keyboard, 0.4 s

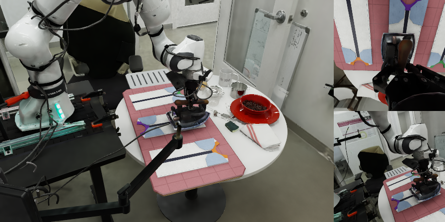R 112 755 1076, -1 100 2, -33 -2 94, 27. Camera 894, 0 59 81, 100 0 0

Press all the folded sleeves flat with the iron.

> a22 w55 x26
